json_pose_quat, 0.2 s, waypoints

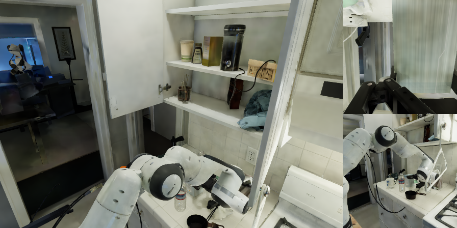R 700 83 124, 27 95 -18, -96 27 0, 70. Camera -82 -394 895, 70 59 -39, 64 -77 0
{"arm": {"position": [0.700, 0.083, 0.124], "rotation": [0.511, -0.465, 0.612, 0.385], "gripper": 0.070}}

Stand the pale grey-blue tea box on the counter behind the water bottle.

{"arm": {"rotation": [0.512, -0.465, 0.612, 0.385], "gripper": 0.088}}
